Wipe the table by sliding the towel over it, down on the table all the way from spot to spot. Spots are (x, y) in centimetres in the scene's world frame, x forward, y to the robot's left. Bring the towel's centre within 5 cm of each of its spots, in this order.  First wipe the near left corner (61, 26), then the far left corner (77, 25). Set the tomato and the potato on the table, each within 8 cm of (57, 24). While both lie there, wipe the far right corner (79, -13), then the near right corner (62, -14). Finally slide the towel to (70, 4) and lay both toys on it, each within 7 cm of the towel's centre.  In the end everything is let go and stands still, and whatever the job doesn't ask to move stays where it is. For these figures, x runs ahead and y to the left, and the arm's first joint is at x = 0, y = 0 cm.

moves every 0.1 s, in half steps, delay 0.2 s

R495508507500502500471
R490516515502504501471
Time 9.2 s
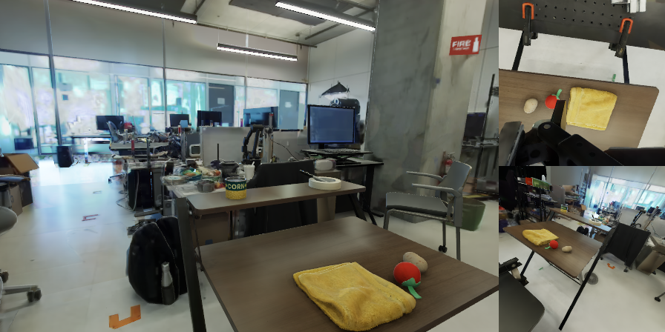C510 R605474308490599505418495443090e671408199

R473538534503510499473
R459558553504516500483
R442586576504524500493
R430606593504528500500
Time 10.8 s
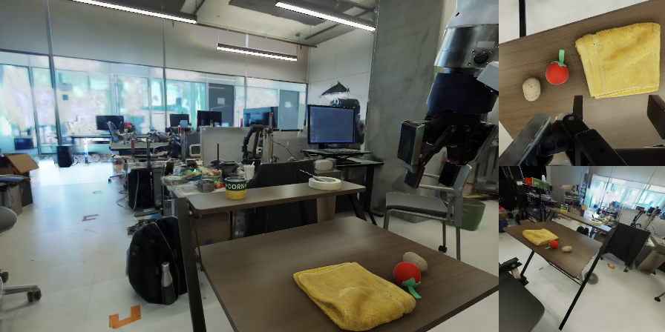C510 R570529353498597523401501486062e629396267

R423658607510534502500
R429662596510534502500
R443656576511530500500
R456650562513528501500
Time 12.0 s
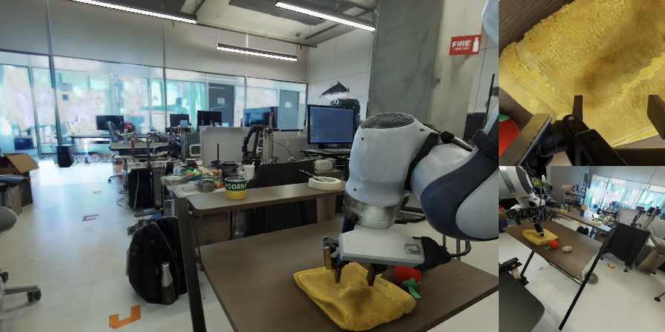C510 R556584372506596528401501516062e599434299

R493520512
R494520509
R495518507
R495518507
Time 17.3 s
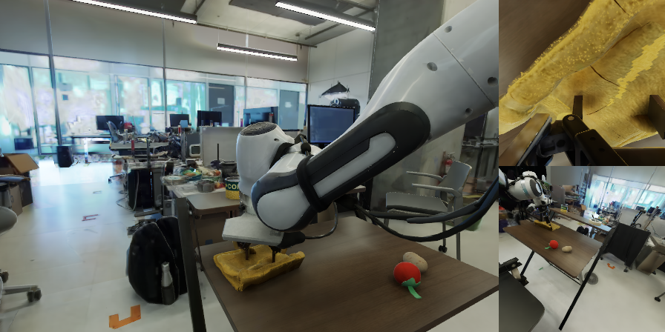C510 R509585397505594533401500517062e587478301

R571390475483490500529
R622404460478486500527
R662422445475484498517
R694454425470482499508
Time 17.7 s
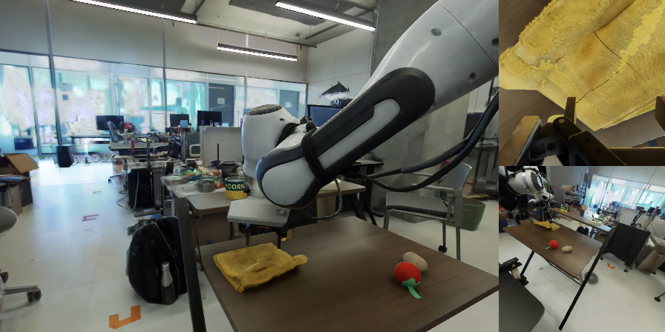C510 R513573399504595530401499514082e591465303

R720492397465480495500
R729520376464480494500
R723528370465480495500
R707508383470480499500
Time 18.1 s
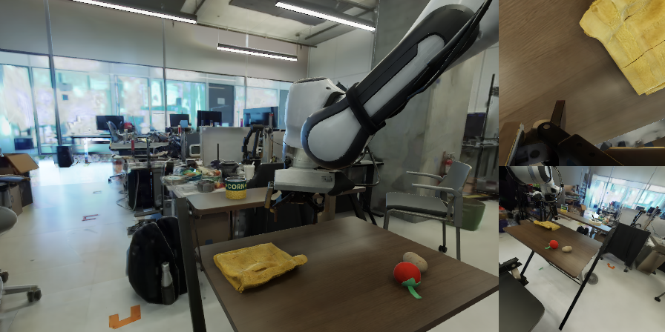C510 R538566399502598521400500507091e603444307

R691482405473480502500
R672470420477482504500
R659468432481482503500
R634478440485484505500
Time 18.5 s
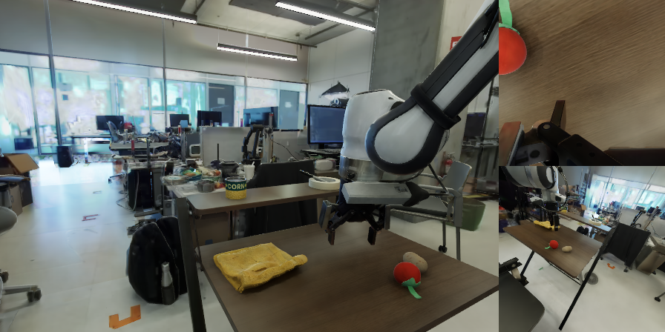C510 R568571387502600507400502498091e618433309

R612488446488486504500
R581500455492490503500
R560506464497494503500
R532504474
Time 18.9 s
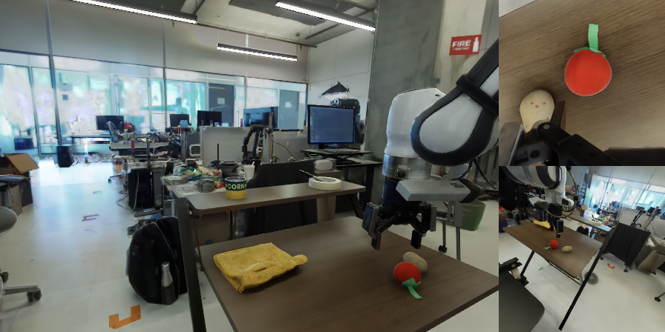C510 R588572382502600500400502492091e628427309

R516502481
R506494490
R504490495
R505488498
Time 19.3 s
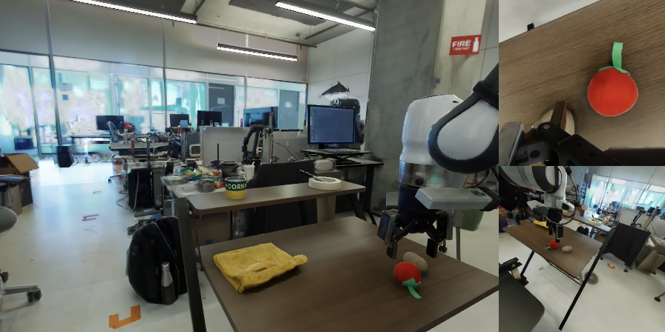C510 R591575379501600498400501491091e631426309

R505488498
R505488498
R505488498
R506488496
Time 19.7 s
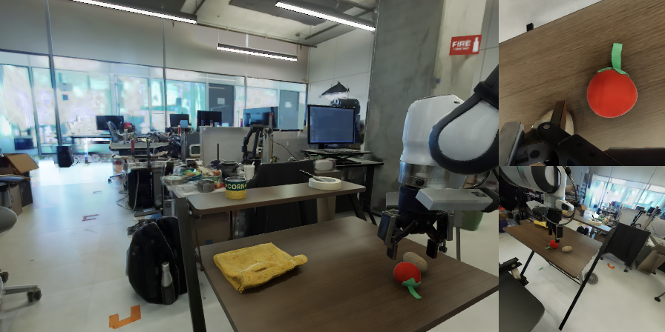C510 R591575379501600499400500491091e631426309

R505490498
R503492497
R501496498
hold
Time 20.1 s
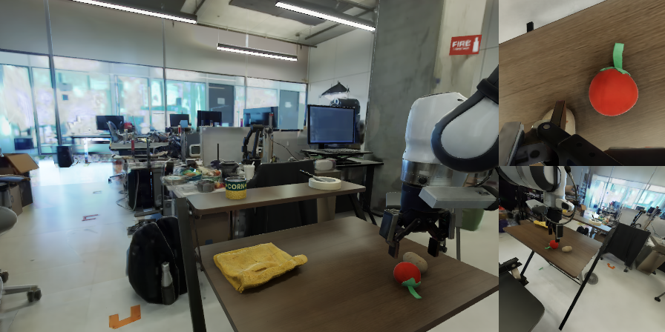C510 R592573378500600499400500490091e631425308

hold
hold
R497504501
R497504501
R497504501
R497504501
R497504501
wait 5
R501504503
R501502503
hold
hold
hold
R498512506500506500500
R495524507500512500500
R494540510500520500500
R490554513500528500500
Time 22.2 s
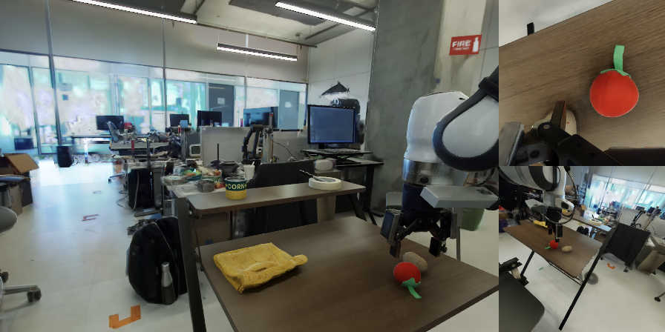C510 R592574378500600499400500491091e630425308

R490554515500524500500
R490552515500518500500
R490540513500512500500
R492530514500508500500
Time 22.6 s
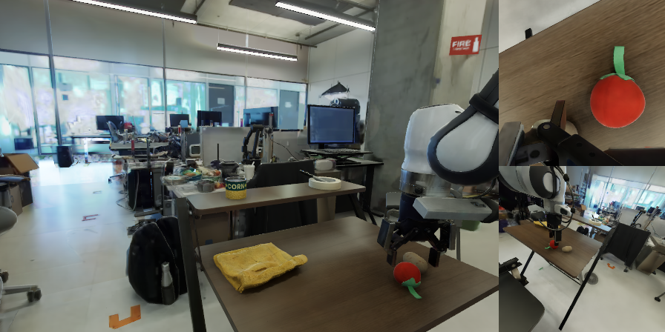C510 R591581379500600499400500501091e628430310

R493516512500506500500
R496508511503506499500
R497502507503506499460
R498500506501506498460
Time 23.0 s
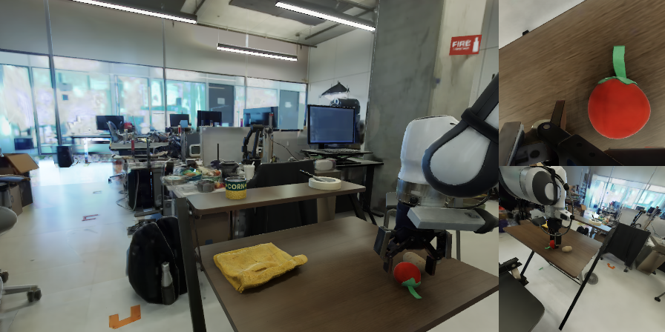C510 R591584380500600499400500502091e627433312

R497500503500504500460
R497500503500504500460
R499500502500504500460
R497500501500502500460
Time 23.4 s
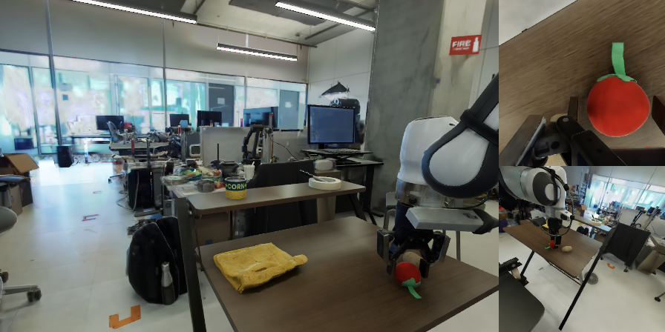C510 R591584380500600499400500503059e627433312

R498500499500502500460
R498500499498500499460
R500500500498500499460
R500500500498500499460
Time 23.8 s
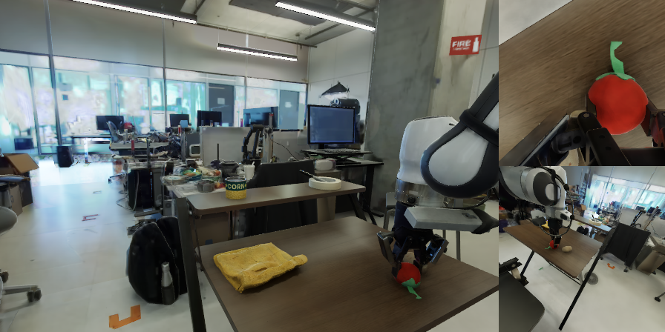C510 R591584380500600499400500505041e627433312

hold
hold
hold
hold
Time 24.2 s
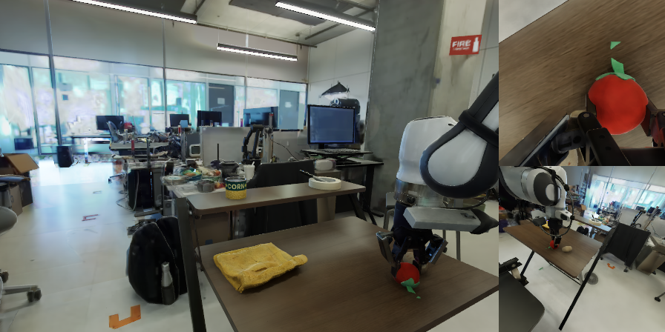C510 R590585381500600499400500505041e627434313

hold
hold
hold
hold
